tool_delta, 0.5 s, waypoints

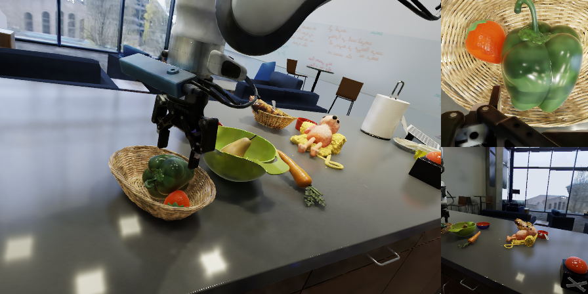R -32 232 452, 1 100 0, -75 1 66, 87. Camera 314, 9 39 92, 97 -23 0

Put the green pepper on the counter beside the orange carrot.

R499496546501500497500
